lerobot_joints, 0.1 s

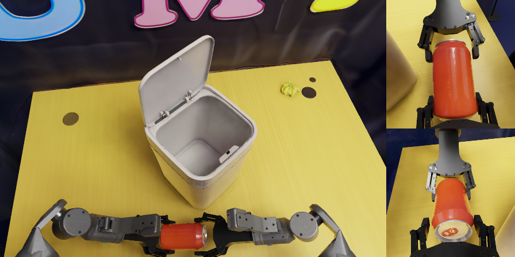R joints -14 29 -22 -109 2 7 54, 255 18 123, 12 92 -37, 99 -13 0, 72. L joints -14 60 44 -107 -20 6 -57, 267 92 101, -10 -78 -61, -99 13 0, 64. Camera 122 51 891, 51 -7 -86, -13 -99 0
{"right_j1.pos": -14.4, "right_j2.pos": 29.1, "right_j3.pos": -21.8, "right_j4.pos": -109.1, "right_j5.pos": 2.0, "right_j6.pos": 6.5, "right_j7.pos": 53.8, "right_grip.pos": 100, "left_j1.pos": -13.6, "left_j2.pos": 59.8, "left_j3.pos": 44.5, "left_j4.pos": -107.3, "left_j5.pos": -20.0, "left_j6.pos": 5.9, "left_j7.pos": -57.3, "left_grip.pos": 89}

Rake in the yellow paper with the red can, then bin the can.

{"right_j1.pos": -13.9, "right_j2.pos": 28.4, "right_j3.pos": -22.4, "right_j4.pos": -108.8, "right_j5.pos": 1.5, "right_j6.pos": 7.1, "right_j7.pos": 53.4, "right_grip.pos": 100, "left_j1.pos": -13.6, "left_j2.pos": 59.8, "left_j3.pos": 44.5, "left_j4.pos": -107.3, "left_j5.pos": -20.0, "left_j6.pos": 5.9, "left_j7.pos": -57.3, "left_grip.pos": 82}
